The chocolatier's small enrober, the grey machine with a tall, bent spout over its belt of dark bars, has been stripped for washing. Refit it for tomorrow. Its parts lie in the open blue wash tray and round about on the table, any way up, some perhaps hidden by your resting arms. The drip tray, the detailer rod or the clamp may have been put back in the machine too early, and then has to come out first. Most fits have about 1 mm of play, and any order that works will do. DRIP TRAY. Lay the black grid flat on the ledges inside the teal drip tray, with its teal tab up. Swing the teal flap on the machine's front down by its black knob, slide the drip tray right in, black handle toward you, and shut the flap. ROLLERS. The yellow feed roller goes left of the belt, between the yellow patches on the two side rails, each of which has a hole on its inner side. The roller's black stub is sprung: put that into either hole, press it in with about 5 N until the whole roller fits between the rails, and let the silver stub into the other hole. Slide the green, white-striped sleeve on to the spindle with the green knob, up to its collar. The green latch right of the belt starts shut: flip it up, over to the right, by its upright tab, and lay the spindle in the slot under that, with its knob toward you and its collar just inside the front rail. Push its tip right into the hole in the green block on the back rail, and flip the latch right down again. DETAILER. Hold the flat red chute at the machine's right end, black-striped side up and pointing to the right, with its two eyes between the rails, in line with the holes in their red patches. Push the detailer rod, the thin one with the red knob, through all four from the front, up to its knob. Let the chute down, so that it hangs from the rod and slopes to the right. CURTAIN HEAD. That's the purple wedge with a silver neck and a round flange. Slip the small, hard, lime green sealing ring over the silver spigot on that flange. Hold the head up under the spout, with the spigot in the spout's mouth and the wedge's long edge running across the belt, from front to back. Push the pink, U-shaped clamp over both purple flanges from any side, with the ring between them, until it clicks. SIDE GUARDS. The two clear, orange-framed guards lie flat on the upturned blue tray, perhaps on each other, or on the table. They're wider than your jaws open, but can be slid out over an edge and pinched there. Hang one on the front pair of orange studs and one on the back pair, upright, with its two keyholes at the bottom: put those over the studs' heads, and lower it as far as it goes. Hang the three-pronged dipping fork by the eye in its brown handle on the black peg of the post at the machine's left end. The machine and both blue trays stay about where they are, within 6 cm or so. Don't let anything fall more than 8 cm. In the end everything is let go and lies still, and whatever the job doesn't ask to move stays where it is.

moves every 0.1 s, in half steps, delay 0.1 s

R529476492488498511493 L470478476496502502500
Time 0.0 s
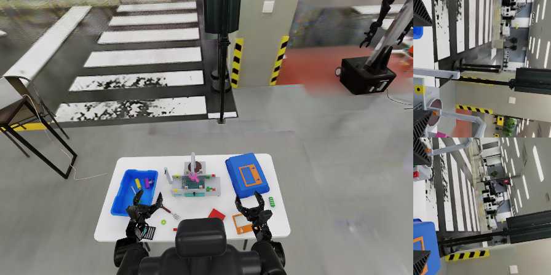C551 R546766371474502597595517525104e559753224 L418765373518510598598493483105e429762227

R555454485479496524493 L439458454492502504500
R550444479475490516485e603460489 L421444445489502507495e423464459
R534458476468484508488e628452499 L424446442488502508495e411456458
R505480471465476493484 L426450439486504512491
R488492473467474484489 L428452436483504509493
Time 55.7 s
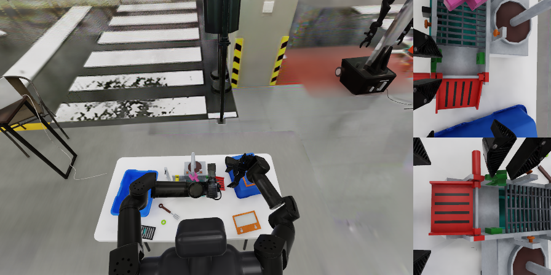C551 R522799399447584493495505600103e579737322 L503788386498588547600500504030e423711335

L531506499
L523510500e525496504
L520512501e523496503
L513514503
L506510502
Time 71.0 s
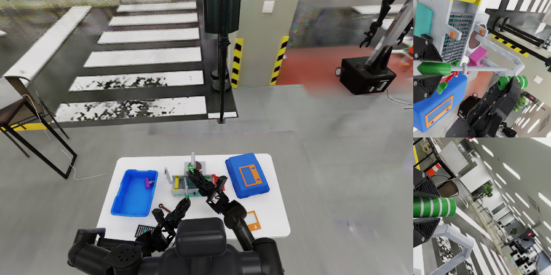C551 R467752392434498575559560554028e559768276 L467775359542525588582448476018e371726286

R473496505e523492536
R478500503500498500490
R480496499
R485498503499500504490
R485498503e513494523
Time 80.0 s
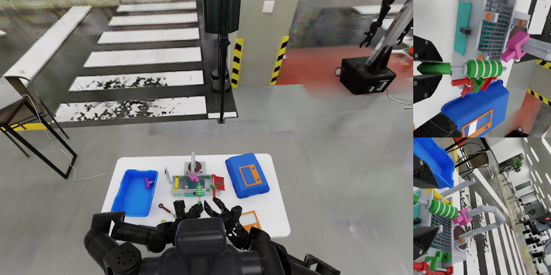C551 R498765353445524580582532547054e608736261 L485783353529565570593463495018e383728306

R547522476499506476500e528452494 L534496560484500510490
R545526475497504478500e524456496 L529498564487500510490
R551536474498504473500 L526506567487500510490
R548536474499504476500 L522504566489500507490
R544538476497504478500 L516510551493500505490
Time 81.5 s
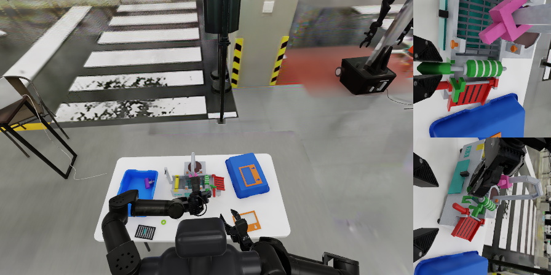C551 R520781343464542583592500540057e617718263 L494792377521579558596473501018e398725321

L502516501
L503512500
L504508498e502512494
L504504498e501510496
hold
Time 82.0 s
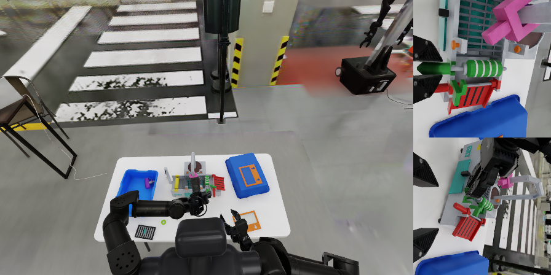C551 R520781343464543583592500540057e617718263 L494795377521579558596473501018e399726321

hold
hold
L503506500494500501490
L506510502490502500490
L508506503494502498490
L505506504496500499490
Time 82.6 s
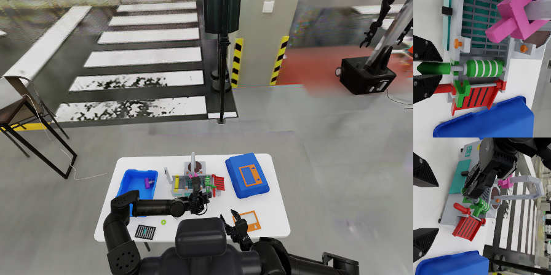C551 R520781343464543583592500540057e617719263 L495797377521581554596473502018e400726321

L504512498493500499490
L503510500493500499490
L501506496
L503504490
L502508491
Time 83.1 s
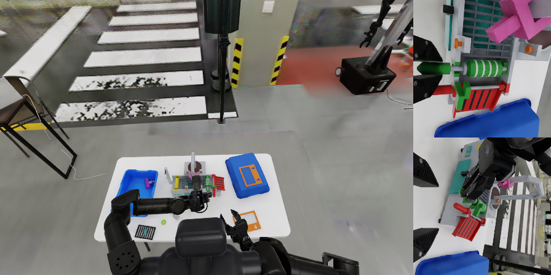C551 R520781343464543583592500540057e617719263 L495798376522583551596473503018e401727321

L499516494
L500516497
L501516498
L500516500
L500512500
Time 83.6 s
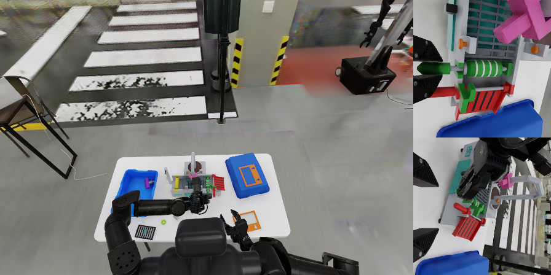C551 R520781343464543583592500540057e617719263 L495802376522583551596473503018e401728321

L502506504
L501504508
L500502513
L500500516
L500500510
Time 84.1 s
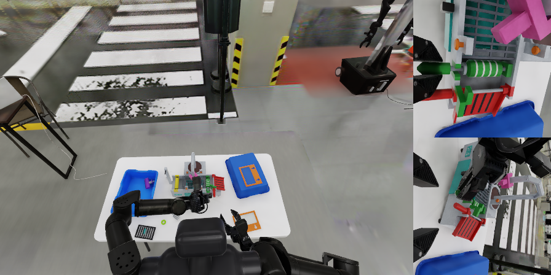C551 R520781343464543583592500540057e617719263 L495803379522583551596473503018e402728321

hold
hold
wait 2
L502500501500500500514
L502500501500500500514
L500500500500500500512
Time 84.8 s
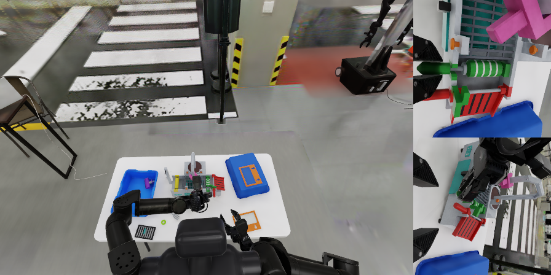C551 R520781343464543583592500540057e617719263 L495803379522583551596473503025e402728322

L501500498500500500505
hold
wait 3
L494482488
L490464477
L485444470
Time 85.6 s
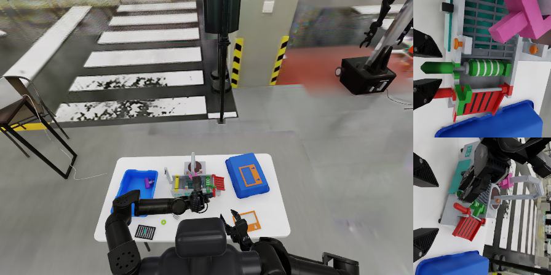C551 R520781343464543583592500540057e617719263 L494799376521583551596473503030e400727321

L483434464
L491458480
L498486496
hold
hold
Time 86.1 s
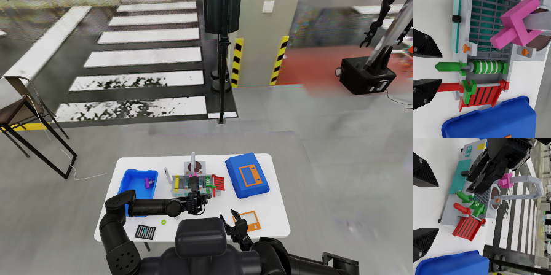C551 R520781343464543583592500540057e617719264 L493791372522583551596473503030e393723318

R496506528484502508490 L453490491508498503500
R492510555468504518490 L411478480515498507500
R489490578471504523480 L392476476517496508500
R489494578470504522484 L395472475517496508500
R492498581468504521477 L395472475515496510500
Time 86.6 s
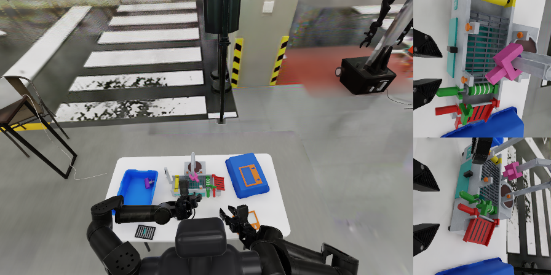C551 R518786353459559569591524534038e616722269 L473785368517577561597478502030e381720307

R493494583470504522483 L396474474515498510500e428480404
R495496583471506520477 L396474474517498508500e432478393
R497498582469506519484 L394476472517496508500
R494502579468504521482 L393474474515496510500
R495502580467506522489 L393476471515496510500
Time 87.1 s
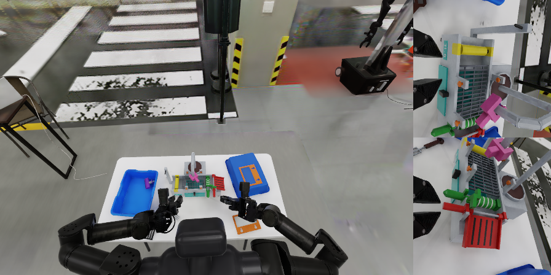C551 R514788372446570547583554516002e609733284 L443777362509566575599486501030e365709279

R495504580465506521500 L391476473515496510500
R496506579465506521500 L393478471515496510500
R500502551481504511500 L391476473515496510500
R505500522 L391478470514496508500
L431488481508496506500
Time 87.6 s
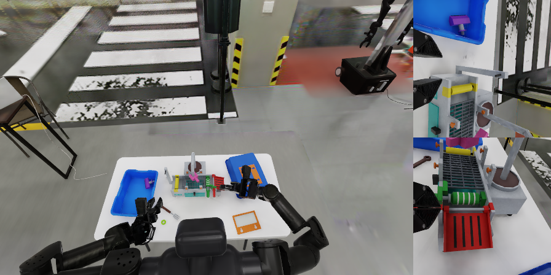C551 R513789383440571535577564503000e602738296 L419770356504555584600492501030e360698257

L476502491e502482491
Le498494509
hold
hold
hold
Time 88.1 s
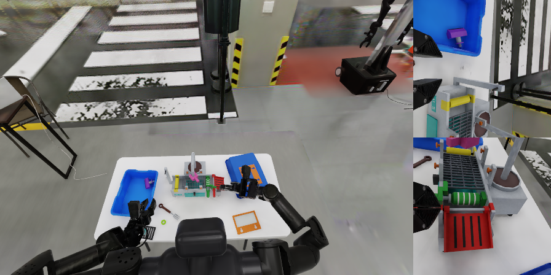C551 R513788383439571535577564503000e601738297 L416770355502555584600493502030e361693251

R489510507
R479522514
R477526513
R481522511
R485508506
R485498503
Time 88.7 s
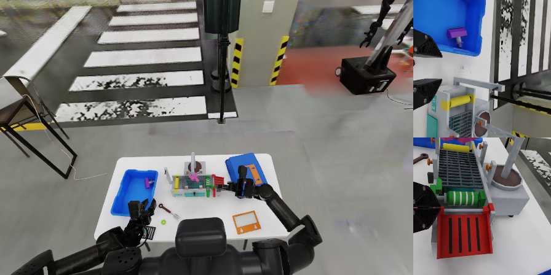C551 R508793385439571535577564503000e597741299 L417770355502555584600493502030e361694251

R483488502
R477480500
R473478499
R470482499
R470488499
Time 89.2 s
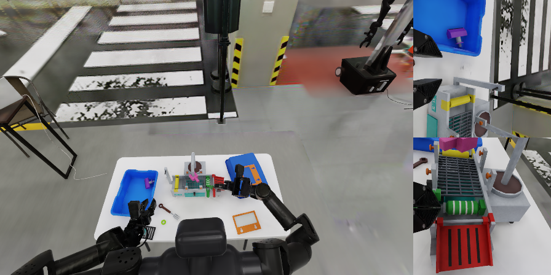C551 R503790386440572535577564502000e595743301 L416770355502555584600493502030e361694251

R470492499
R470500499
R470504499
R473512499
R476516499
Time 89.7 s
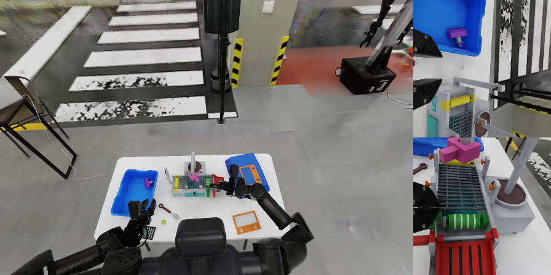C551 R495790385439571535577564503000e591745302 L416770355502555584600493502030e361694251

R487514500
R500512500
R506512499
R506512499
R515498494
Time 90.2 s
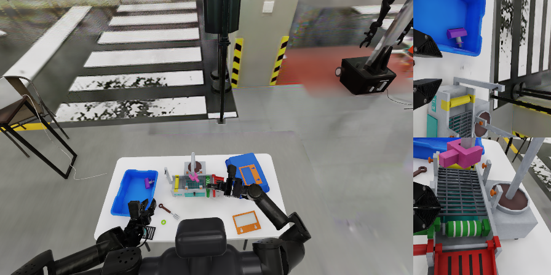C551 R493790385438570535576565504000e590746302 L416770355502555584600493502030e361694251

R521484489
R525474471
R521470461
R518478458
R510486475
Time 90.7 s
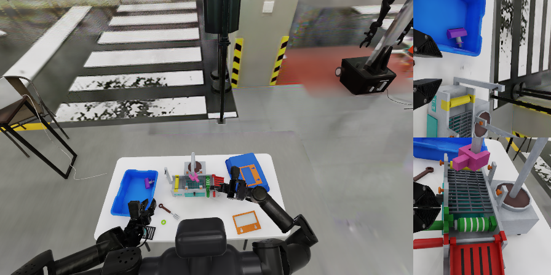C551 R498785378439571535577564503000e595744298 L416770355502555584600493502030e361694251

R506492479e509504476
R506494477e510504475
R503494474
R505496478
R505496484
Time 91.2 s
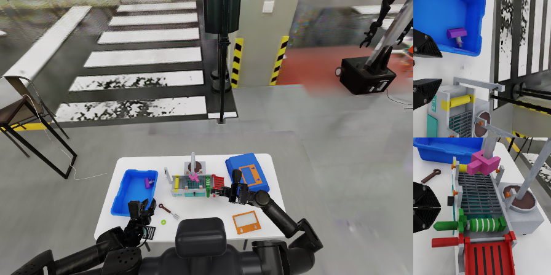C551 R499783373439571535577564503000e598744293 L416770355502555584600493502030e361694251

R506498487
R506498487
R504498485
R502496488
R502498494
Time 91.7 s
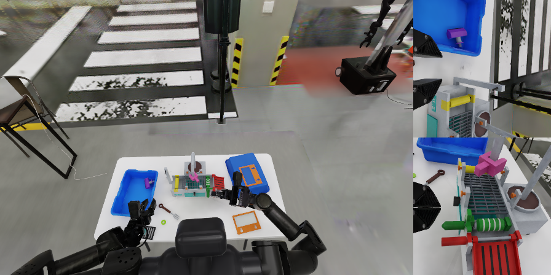C551 R500782369439571535577564503000e599743291 L416770355502555584600493502030e361694251

hold
hold
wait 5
R482514504505506484514
R463528504510512465508
R438526494514508463510
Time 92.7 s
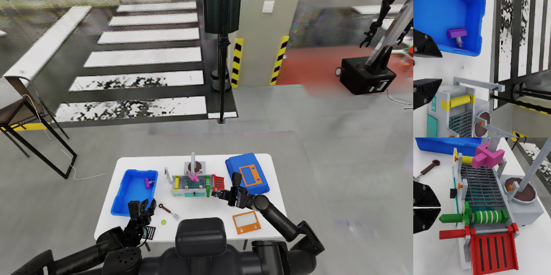C551 R497787371456579543587549500008e592748293 L416770355502555584600493502030e361694251

R438524497519506464506
R442528500520506465511
R441528497523504467508
R446532498528504468511
R446534498531502471508
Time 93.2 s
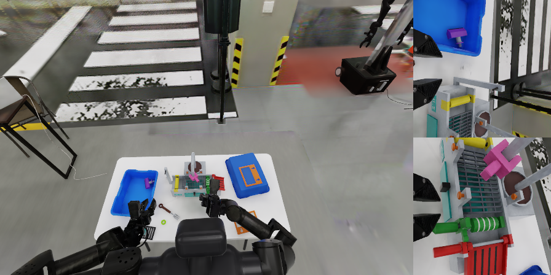C551 R486793372483577562598521501019e575758297 L416770355502555584600493502030e361694251

R447536496533500475508
R450534496536500477505
R449536493538500481500
R451540491540500485500e445526459
R472532490520498491500e466518468
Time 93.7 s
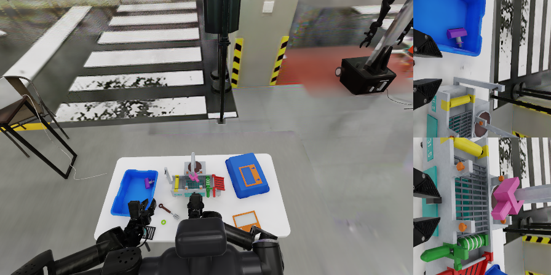C551 R474799375497549587600502502027e561764294 L416770355502555584600493502030e361694251

R491524485
hold
hold
hold
R498506516
R499514527
